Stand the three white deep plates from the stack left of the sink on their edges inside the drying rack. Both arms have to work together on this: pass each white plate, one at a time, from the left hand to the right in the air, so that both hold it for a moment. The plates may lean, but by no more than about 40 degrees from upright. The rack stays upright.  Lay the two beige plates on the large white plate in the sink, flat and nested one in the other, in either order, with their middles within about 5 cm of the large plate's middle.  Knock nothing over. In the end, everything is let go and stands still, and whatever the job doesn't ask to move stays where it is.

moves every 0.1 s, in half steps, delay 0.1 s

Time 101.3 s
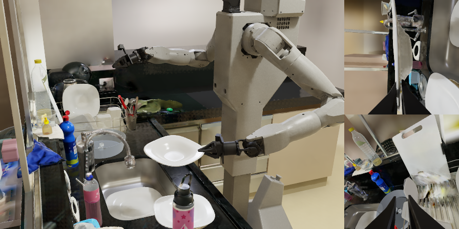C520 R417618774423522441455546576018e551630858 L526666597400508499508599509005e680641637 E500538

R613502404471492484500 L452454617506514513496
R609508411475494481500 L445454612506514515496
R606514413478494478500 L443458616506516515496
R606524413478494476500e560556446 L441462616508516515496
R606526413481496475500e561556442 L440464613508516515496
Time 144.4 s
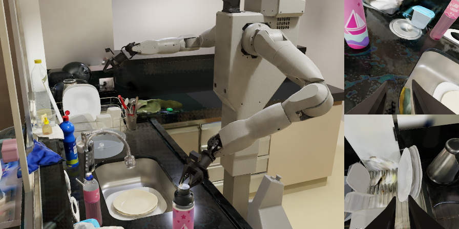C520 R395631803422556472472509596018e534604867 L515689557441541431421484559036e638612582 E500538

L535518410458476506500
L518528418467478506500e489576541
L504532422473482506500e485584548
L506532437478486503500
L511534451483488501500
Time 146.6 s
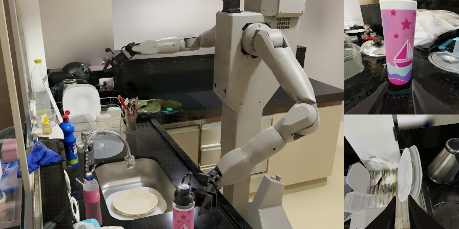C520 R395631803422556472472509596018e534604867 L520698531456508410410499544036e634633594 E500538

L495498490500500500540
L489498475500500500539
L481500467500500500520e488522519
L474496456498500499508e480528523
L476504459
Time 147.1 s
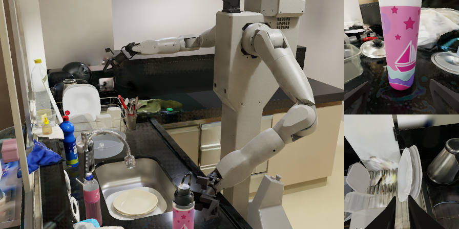C520 R395631803422556472472509596018e534604867 L518697525456508410410500544089e632635596 E500538

L477514459
L474504452
L468496448
L465496447
L469498452e453518516
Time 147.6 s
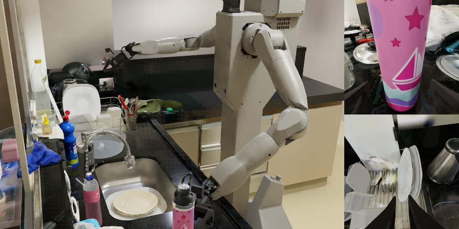C520 R395631803422556472472509596018e534604867 L513701512456509411410501544089e623640598 E500538

L473498460e455516515
L480500477
L485502487
L491498495
L494494498
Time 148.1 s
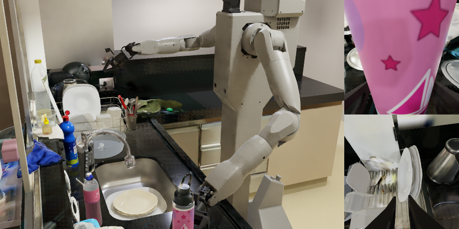C520 R395631803422556472472509596018e534604867 L509701505457509410410501544089e616643600 E500538

L496494501
L495496503
L496496501
L496494501
L497496501
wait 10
L500496500500500500474
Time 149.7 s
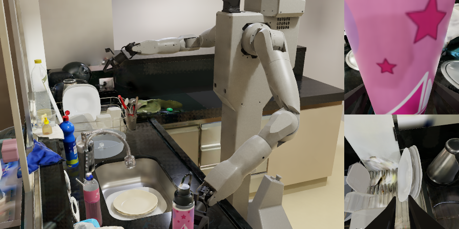C520 R395631803422556472472509596018e534604867 L509701505456509410410501544089e615643600 E500538

L500496500500500500474
L500496500500500500487
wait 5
L501496503
L504498508
L503496516
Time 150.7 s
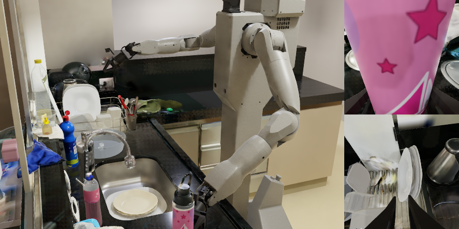C520 R395631803422556472472509596018e534604867 L508701506456509411410500544066e616643600 E500538

L506496521
L508498520
L509496518
L508496513
L505496510
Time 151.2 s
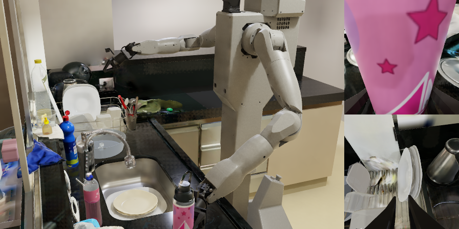C520 R395631803422556472472509596018e534604867 L509701511456509411410500544066e618643600 E500538

L503496503
L502496501
L502496501
L502496501
L502496501
L503496499
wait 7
L500496500500500500525
L500496500500500500525
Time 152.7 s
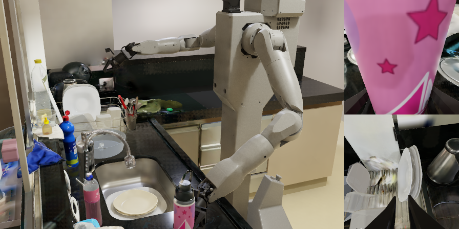C520 R395631803422556472472509596018e534604867 L510701511456509411410500544071e619642600 E500538

L500498500500500500514
hold
hold
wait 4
L502496507
L506494514
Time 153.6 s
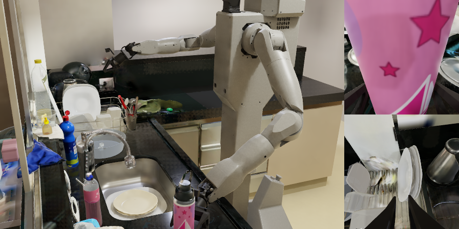C520 R395631803422556472472509596018e534604867 L510701511456509411410500544089e620642600 E500538

L516496530
L525494540
L531492554
L533490561
L532472563501510498500e571480500
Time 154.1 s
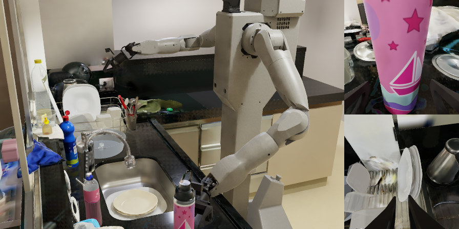C520 R395631803422556472472509596018e534604867 L514700521457509410410500544089e627640600 E500538

L533456561501516498500e582468495
L536454558501516498500e579460490
L534460557499518497500e572454485
L525474541499512497500
L516488522501506498500
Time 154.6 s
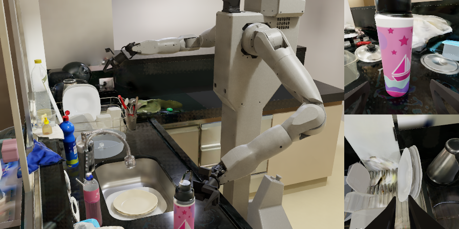C520 R395631803422556472472509596018e534604867 L520691534447508416415500553089e642634598 E500538

L505492504
L499492502e506500506
L498492499e504502506
hold
L500502506
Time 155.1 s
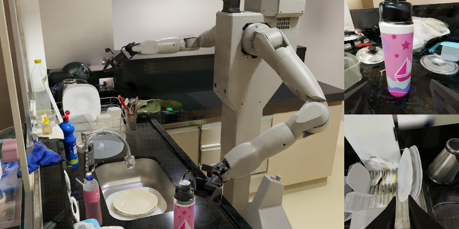C520 R395631803422556472472509596018e534604867 L522689535447508416416500554089e645632598 E500538

L501502504
hold
hold
hold
hold
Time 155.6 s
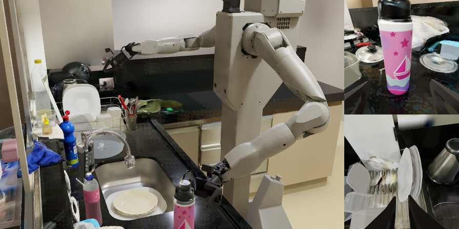C520 R395631803422556472472509596018e534604867 L522689535446508416416500554089e645632598 E500538

hold
hold
hold
hold
hold
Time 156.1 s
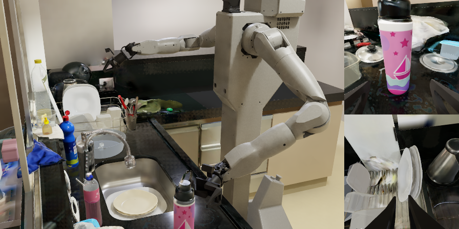C520 R395631803422556472472509596018e534604867 L522689535446509416416500554089e645632598 E500538

hold
hold
hold
hold
hold
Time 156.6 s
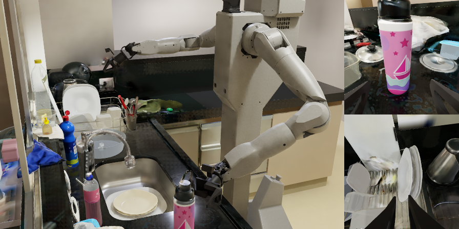C520 R395631803422556472472509596018e534604867 L522689535446509416416500554089e645632598 E500538

done
